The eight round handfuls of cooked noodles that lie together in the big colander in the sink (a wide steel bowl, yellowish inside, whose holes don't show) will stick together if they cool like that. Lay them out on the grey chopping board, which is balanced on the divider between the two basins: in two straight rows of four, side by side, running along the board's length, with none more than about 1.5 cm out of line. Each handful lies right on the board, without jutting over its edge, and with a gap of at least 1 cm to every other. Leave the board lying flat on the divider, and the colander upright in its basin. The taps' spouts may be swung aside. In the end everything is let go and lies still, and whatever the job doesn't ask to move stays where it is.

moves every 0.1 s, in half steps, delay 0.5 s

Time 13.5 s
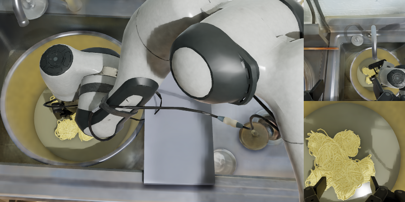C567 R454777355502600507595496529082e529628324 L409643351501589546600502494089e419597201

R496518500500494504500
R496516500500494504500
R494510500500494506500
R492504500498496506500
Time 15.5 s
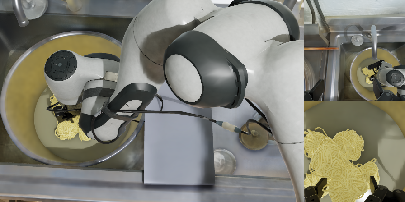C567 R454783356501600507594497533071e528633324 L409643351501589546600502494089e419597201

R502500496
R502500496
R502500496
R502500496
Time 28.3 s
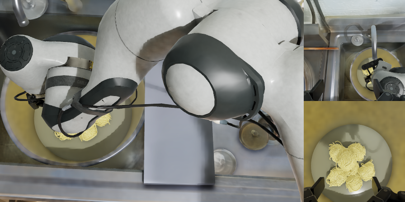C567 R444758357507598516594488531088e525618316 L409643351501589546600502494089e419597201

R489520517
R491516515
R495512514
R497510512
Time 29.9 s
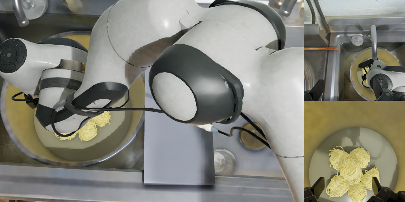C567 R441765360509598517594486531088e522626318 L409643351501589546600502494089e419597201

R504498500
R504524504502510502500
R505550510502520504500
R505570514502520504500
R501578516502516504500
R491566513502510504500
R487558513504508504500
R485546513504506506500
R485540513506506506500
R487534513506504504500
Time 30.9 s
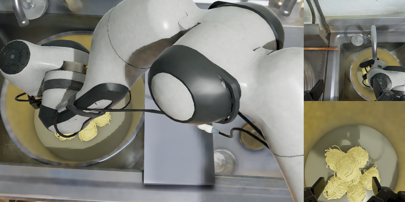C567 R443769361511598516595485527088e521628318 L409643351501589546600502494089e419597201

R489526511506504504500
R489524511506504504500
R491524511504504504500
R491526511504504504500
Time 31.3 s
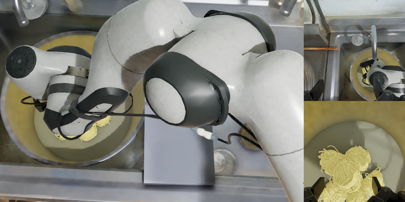C567 R444777361511598515596486525088e520635319 L409643351501589546600502494089e419597201

R493528510504504504500
R492526508506504506500
R490522509506504506500
R488516509506504504500
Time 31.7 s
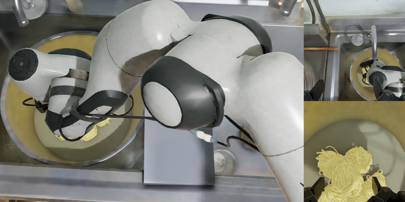C567 R444780362511598515596486525088e519637319 L409643351501589546600502494089e419597201

R488510509506504504500
R488508509506504504500
R488508509506504504500
R490508507504502504500
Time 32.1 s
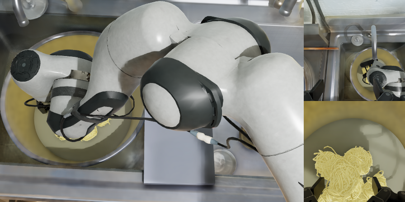C567 R445782362511598515596486525088e519639319 L409643351501589546600502494089e419597201

R494508502
R496506502
hold
hold
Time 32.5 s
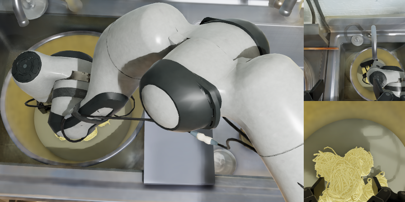C567 R444783362510598516596486524088e519640319 L409643351501589546600502494089e419597201

hold
hold
hold
hold
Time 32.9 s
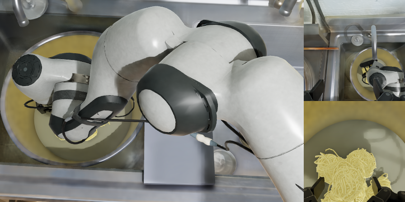C567 R443784363509598517596487523088e518640318 L409643351501589546600502494089e419597201

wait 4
R502498498500500500460
R502498498500500500460
R502498498500500500460
R504498498500500498460
R510502497500502496460
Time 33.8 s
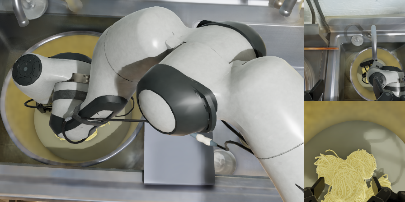C567 R443784363509598517596487523088e518641318 L409643351501589546600502494089e419597201

R510502497500502496460
R510500497500502496460
R508500498500500498460
R506500498
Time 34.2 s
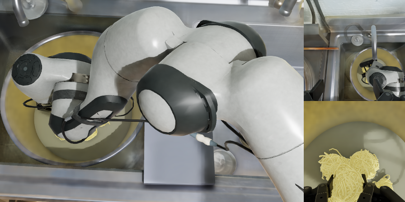C567 R442784363508598517597488523050e518641318 L409643351501589546600502494089e419597201

R504500498
R504500498
hold
R506480496
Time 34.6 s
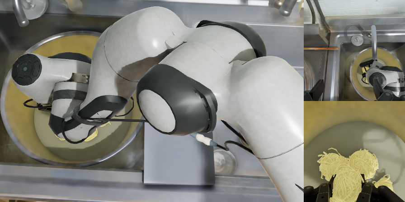C567 R443784363508598517597488523047e518641318 L409643351501589546600502494089e419597201

R508462496
R515426489
R523392487
R539366482500504500490
R553354475498508500490
R568356464496510500490
R578362455494512500490
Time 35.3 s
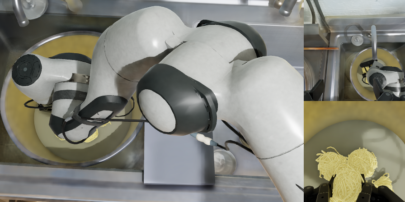C567 R443784363509598517596487523047e518639318 L409643351501589546600502494089e419597201

R583370451494514500490
R583374449494514502490
R581376449494514502490
R581376451494514504490
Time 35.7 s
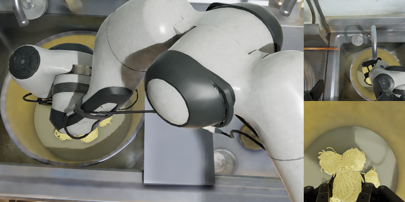C567 R446772363510598519597486522047e521628317 L409643351501589546600502494089e419597201

R584380455496514504490
R586382457496514504490
R592390461496514504490
R596396464496512504490
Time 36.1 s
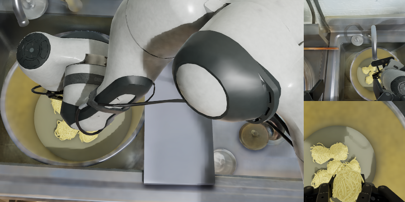C567 R458753358512598518598485516047e530608313 L409643351501589546600502494089e419597201

R594408471498510506490
R591420475498508506490
R573434480498504506490
R569442482498504508490
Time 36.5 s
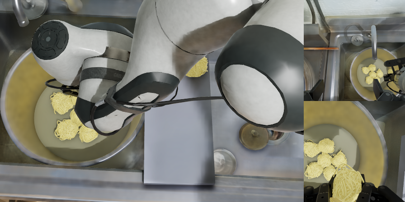C567 R471738354514598517598485509047e539593305 L409643351501589546600502494089e419597201

R569446486498504508490
R562452490500504508490
R566454494500504508490
R570456496500504508490
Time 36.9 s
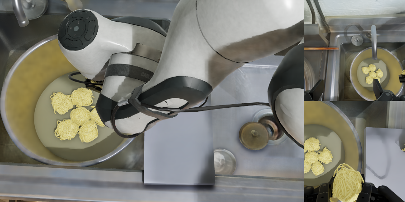C567 R485728351516598515599484502047e548583296 L409643351501589546600502494089e419597201

R564460498501502510490
R568464504503502510490
R574468506505504510490
R569472508504504508490
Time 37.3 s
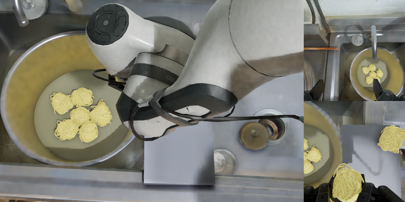C567 R499723348517598514599483497047e554577287 L409643351501589546600502494089e419597201

R563492508504502508490
R553508511504502508490
R543518512504500508490
R527514514504498508490
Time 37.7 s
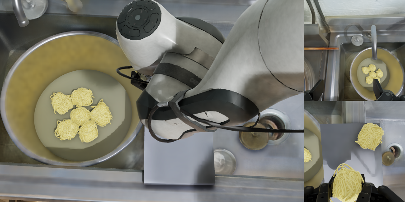C567 R511721347517598512598483493047e558574280 L409643351501589546600502494089e419597201

R509518518504496508490
R495520520504496508490
R487524521504496506490
R483528521502498506490
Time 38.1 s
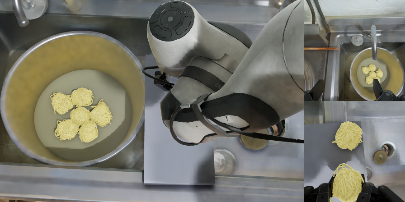C567 R523722346518598511598484489047e561572276 L409643351501589546600502494089e419597201

R481528521502498508490
R479524523502498508490
R479522525502498508490
R478518527502500508490
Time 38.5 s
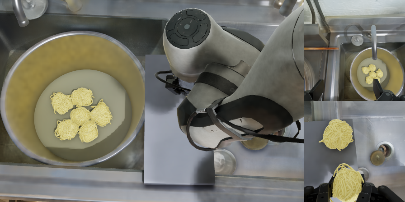C567 R528725346517598512598484489047e562573277 L409643351501589546600502494089e419597201

R478516527502500508490
R476510529502498508490
R474504532502498508490
R474500532502498506490
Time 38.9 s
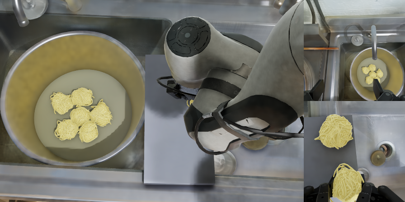C567 R528729345517598512598484490047e561574281 L409643351501589546600502494089e419597201

R474498534502498506490
R476498531502498506490
R476498529502498506490
R479500525502498506490
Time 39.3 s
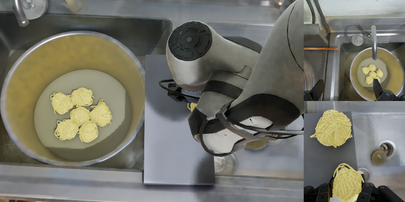C567 R529731344517598512598484489047e561574284 L409643351501589546600502494089e419597201

R485502517
R492504508
R498502504
hold
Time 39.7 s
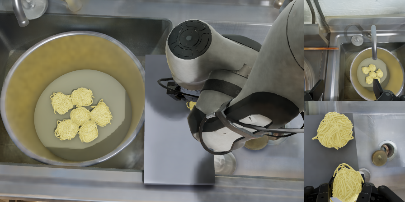C567 R528731346516598512598485489047e561575285 L409643351501589546600502494089e419597201

R504498500
R504496500
R502496498
R502496498
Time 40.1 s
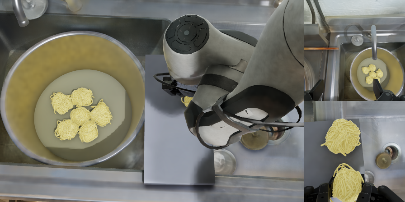C567 R525732348514598513599487489047e561575287 L409643351501589546600502494089e419597201

R502496498
R502496498
R502496498
R502496498
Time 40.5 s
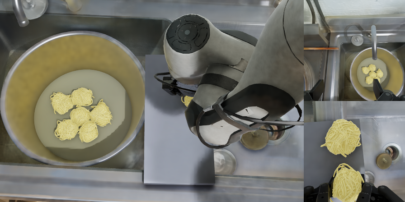C567 R525732349514598513599487490047e561576287 L409643351501589546600502494089e419597201

R502498496
R502500494
R502500494
R502500494
R502500494
R502500494
R502500494
R502500494
R502500496500502500528
R500498498502502500528
R500498500502502500528
R500498500502502500519
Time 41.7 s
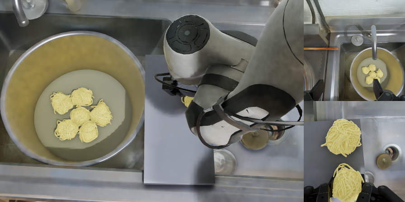C567 R525732349514598513599487491047e561576287 L409643351501589546600502494089e419597201

R502498500500502500506
hold
hold
hold
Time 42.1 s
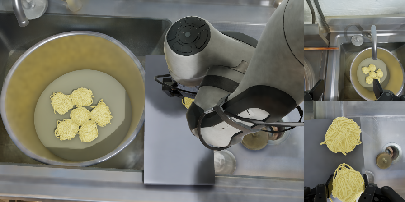C567 R525732348514598513599487491055e561576287 L409643351501589546600502494089e419597201

hold
hold
hold
hold
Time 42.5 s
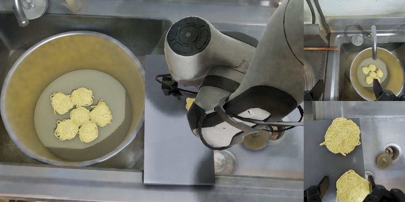C567 R525732348514598513599487490075e561576287 L409643351501589546600502494089e419597201

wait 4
R505504490
R513508481
R513508481
R509504487
R504500496
hold
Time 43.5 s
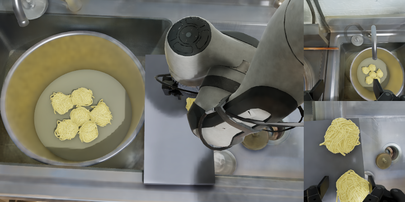C567 R526732348514598513599487490075e561575287 L409643351501589546600502494089e419597201

R498498504
R498500504502498500460
R500500502502498500460
R500500502502498500460
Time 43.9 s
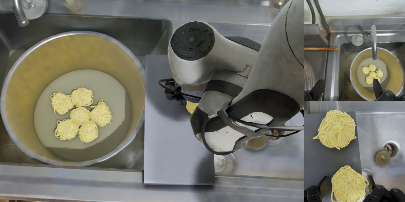C567 R527733345514598512599487489075e561575287 L409643351501589546600502494089e419597201

R502500502502498500460
R502502502502500500460
R502502502500500500460
R500502500500500500460
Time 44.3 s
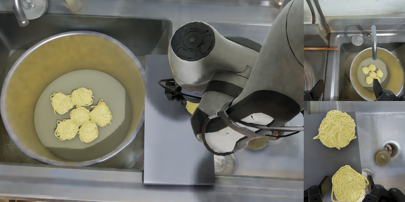C567 R527733345514598512599487489064e561575286 L409643351501589546600502494089e419597201

hold
hold
hold
hold
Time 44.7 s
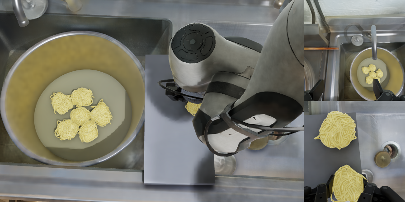C567 R527733346514598513599487490053e561575286 L409643351501589546600502494089e419597201

R500492502
R498484502
R494486506
R493490510
R489496513
R487500515
R485500517
R487502517
R487502515
